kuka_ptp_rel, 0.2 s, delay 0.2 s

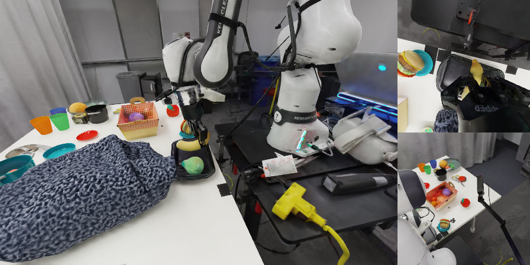R joints -9 4 -3 -161 -2 155 -23, 307 -67 73, -19 2 -98, -22 97 6, 26. Camera 412 474 418, -16 -86 -48, -98 20 -3

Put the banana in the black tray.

PTP_REL {A1 0.17, A2 1.53, A3 -0.18, A4 0.18, A5 0.10, A6 1.35, A7 -0.07}
GRIP(0.0)
